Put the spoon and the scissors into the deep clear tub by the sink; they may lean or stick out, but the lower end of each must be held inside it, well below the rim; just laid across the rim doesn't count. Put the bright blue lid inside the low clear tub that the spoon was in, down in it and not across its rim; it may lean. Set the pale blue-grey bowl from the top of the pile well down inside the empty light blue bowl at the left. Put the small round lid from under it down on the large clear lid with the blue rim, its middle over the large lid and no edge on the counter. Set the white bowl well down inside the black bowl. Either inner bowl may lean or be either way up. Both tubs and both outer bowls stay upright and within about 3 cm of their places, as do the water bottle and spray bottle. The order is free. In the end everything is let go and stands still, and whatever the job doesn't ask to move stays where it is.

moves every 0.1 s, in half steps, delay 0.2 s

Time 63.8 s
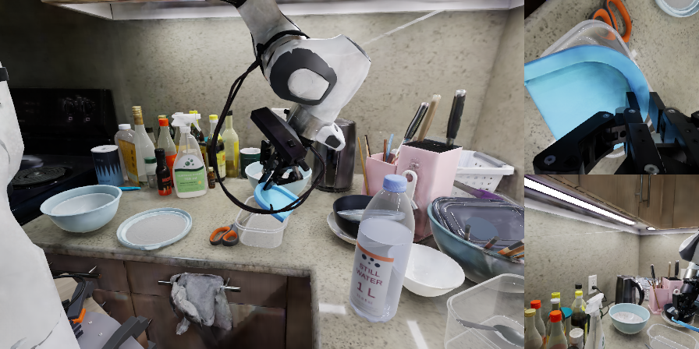C521 R499565404454584528444448564016e452441324

R484512533501476508490
R488512529499478508490
R494510524498480506490
R501510518496484504490
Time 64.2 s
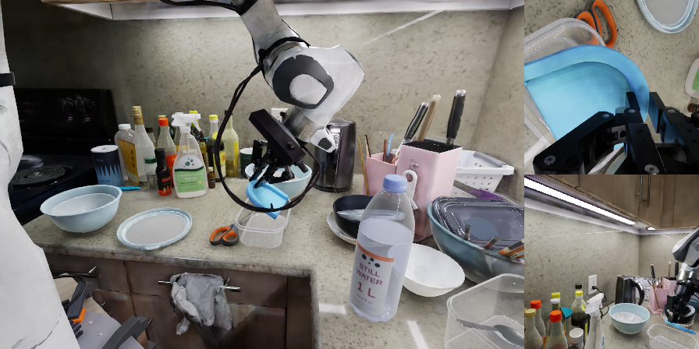C521 R493565409447581525439443555016e455443327

R503512516496486502490
R503512514494488502490
R501512514494488502490
R499512514494488502490
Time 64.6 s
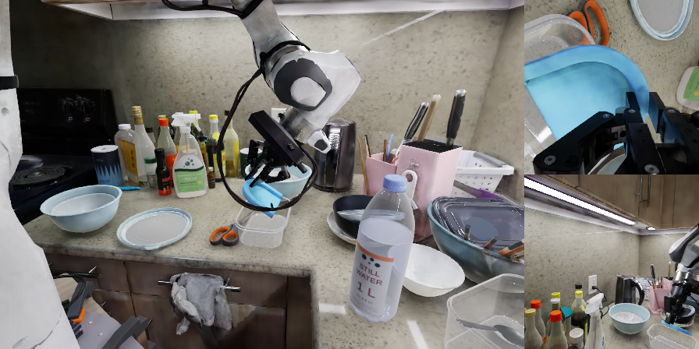C521 R490566411443579522438441551016e457444329

R503512512496490500490
R509510509496492500490
R512510505494492498490
R514508505494494498490
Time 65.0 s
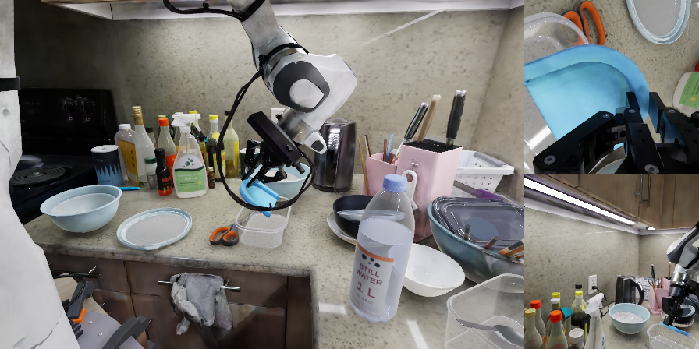C521 R488566413441578521437440549016e458445330

R514508505494494498490
R514508505494496498490
R512506505
R508506505
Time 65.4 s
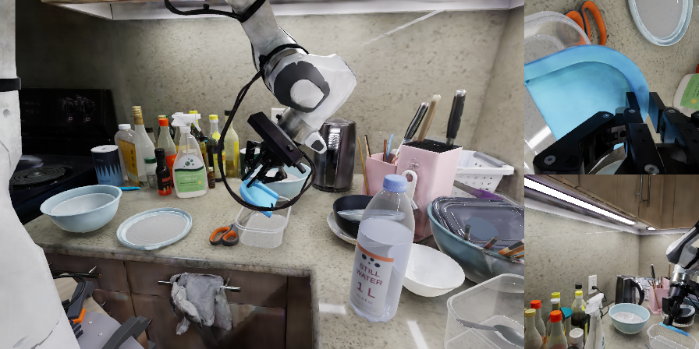C521 R489567413441579519435440548016e458445331

R504502504
hold
hold
hold
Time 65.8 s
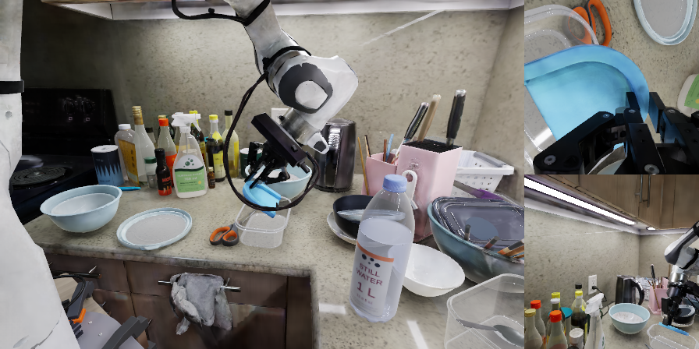C521 R490568413441579517435441548016e460446332

hold
hold
hold
hold
